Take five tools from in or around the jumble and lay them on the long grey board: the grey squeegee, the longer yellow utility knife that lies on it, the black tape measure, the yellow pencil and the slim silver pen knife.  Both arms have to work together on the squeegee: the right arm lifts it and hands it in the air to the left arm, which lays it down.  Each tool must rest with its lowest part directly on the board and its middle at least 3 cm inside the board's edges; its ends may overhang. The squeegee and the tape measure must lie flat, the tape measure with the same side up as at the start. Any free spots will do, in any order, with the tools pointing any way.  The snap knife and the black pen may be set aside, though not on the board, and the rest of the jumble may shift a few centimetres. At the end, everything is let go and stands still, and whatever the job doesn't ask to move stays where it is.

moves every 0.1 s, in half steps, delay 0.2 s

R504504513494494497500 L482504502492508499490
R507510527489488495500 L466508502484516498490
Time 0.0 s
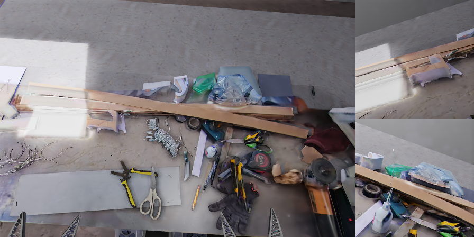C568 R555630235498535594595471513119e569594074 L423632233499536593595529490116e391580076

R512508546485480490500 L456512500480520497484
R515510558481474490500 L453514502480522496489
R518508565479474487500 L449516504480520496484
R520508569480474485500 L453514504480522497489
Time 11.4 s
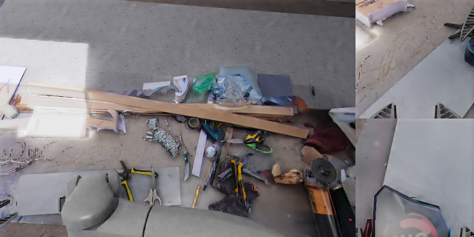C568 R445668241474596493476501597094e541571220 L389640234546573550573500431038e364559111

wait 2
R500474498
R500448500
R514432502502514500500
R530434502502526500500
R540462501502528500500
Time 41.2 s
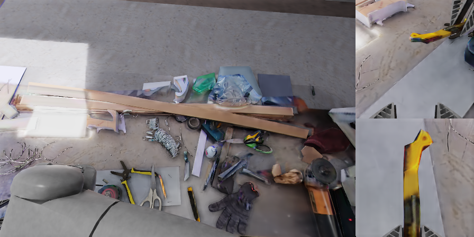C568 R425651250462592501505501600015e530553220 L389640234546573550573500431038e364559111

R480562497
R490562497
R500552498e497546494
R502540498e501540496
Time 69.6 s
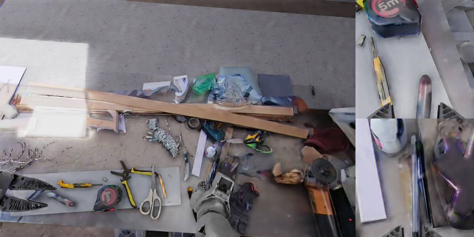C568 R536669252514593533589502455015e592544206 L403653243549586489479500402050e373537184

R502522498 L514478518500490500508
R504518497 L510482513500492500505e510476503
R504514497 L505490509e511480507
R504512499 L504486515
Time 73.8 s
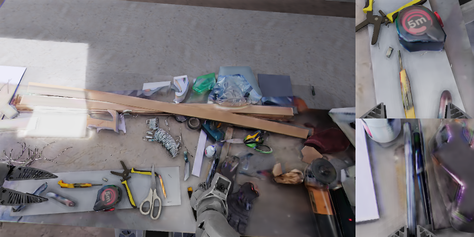C568 R536674252514593533589502455006e592547207 L406648247550586492485500401058e374532184

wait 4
R490484481
R482468464
R461456459500488500495
R444452461500476500495
R437462474502462500495
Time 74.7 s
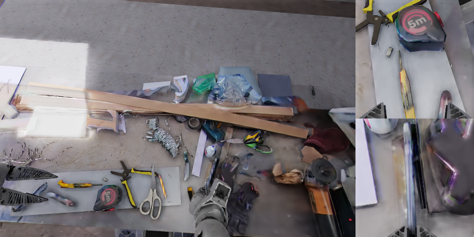C568 R533670245514594532591501458006e591544207 L406648247550586492485500401058e374532184

R431476487502452500495
R435484490500448500495
R435486490498446500495
R440488492498450498495e471454504
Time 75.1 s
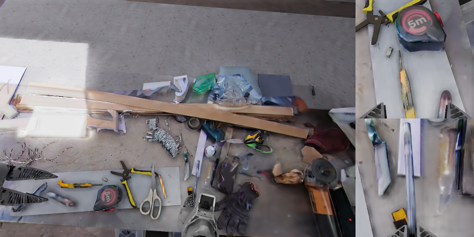C568 R520664241503593536599502487006e587537208 L406648247550586492485500401058e374532184

R446490495500454498495e467456508
R454498498502460498495
R460506497500464498495
R472518495498476500495
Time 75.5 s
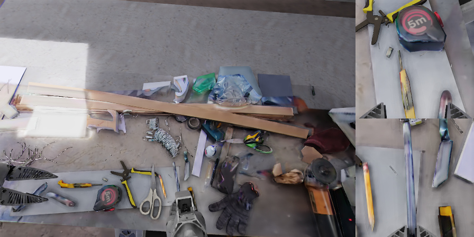C568 R507663240491594534597501523006e583531209 L406648247550586492485500401058e374532184

R484524498500486500495
R493528495500492500495
R497526494
R498520498e485502508
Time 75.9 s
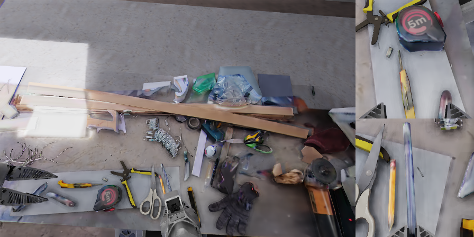C568 R504667239488593533594500533006e579531211 L406648247550586492485500401058e374532184

R498518498e483500508
R498514500
R498512500
R498512500
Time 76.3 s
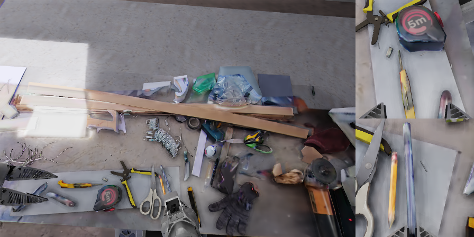C568 R504670239488593533594500533006e578532212 L406648247550586492485500401058e374532184

R498510500
R498508500
R498508500
R500506500498500500514
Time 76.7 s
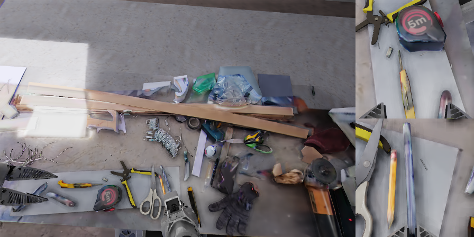C568 R504672239488594533594500533006e577533213 L406648247550586492485500401058e374532184

R500504498498500500512
R499502496500500500510
R497502496
hold
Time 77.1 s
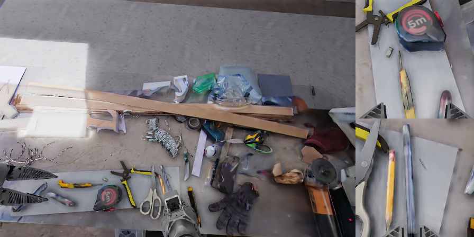C568 R504672239488594533595500533016e577533213 L406648247550586492485500401058e374532184

hold
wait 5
R500476500
R500456500
R516428504500500500512
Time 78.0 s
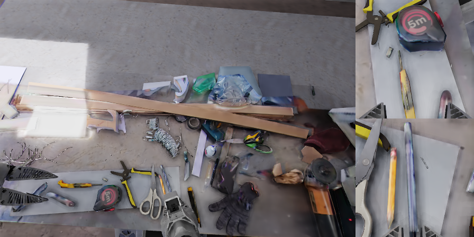C568 R504671239488594533595500533016e578531212 L406648247550586492485500401058e374532184

R533412506500500500512
R547416508500500502522
R556428507502502502517e570458426
R546442506502502500518e558476437
